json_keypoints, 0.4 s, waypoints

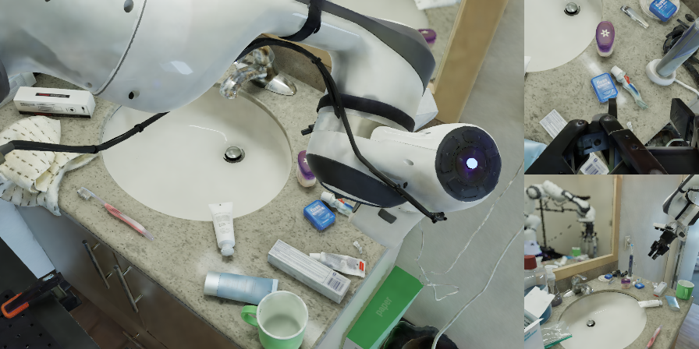R 608 -249 190, 34 44 -83, 82 -57 3, 55. Camera 132 -474 874, 44 41 -80, 68 -74 0
{"arm": {"points": [567.2, -302.0, 289.4, 577.5, -227.5, 188.6, 639.1, -270.7, 191.1]}}

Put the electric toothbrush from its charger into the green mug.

{"arm": {"points": [649.2, -315.4, 278.5, 673.2, -224.5, 194.7, 732.1, -273.0, 193.6]}}
